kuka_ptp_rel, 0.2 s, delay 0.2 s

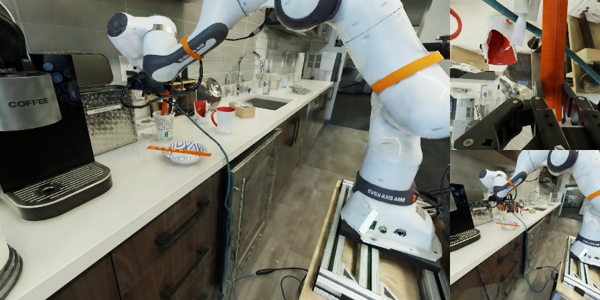R joints 19 38 -9 -74 -57 112 104, 797 -21 218, 32 -77 -55, 93 38 2, 24. Camera 86 637 351, 48 -77 -41, -84 -55 5

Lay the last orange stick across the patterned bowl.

PTP_REL {A1 -0.96, A2 -0.07, A3 0.13, A4 3.81, A5 1.33, A6 -1.37, A7 -4.29}
GRIP(0.0)
